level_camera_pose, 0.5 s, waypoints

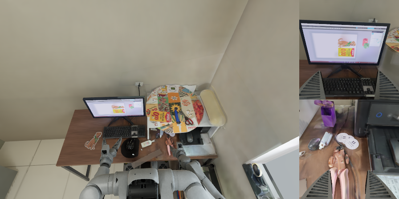R 229 1312 509, -5 75 66, 100 0 8, 80. L -295 1070 477, -1 37 93, 100 -3 3, 119. Camera 1398, 0 77 63, 100 1 0
R557828377495575566600500508080 L426767369499537593600497503119

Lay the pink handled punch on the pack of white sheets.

R549834376495576565600500508082
